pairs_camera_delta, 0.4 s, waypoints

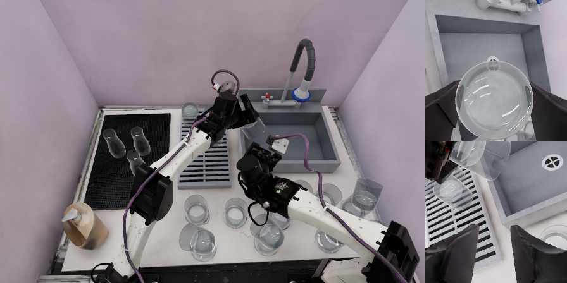R 134 47 833, 17 -58 80, 90 43 11, 37. L 128 -93 943, 52 -38 76, 76 -21 -62, 70. Camera 934, 1 -57 -82

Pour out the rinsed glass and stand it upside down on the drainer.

R: position x=-12 y=+34 z=+10 rotation rx=-8.8 ry=+5.1 rz=-9.7 grip=-1 | L: position x=-79 y=-39 z=-31 rotation rx=+13.0 ry=-8.1 rz=+4.7 grip=-41
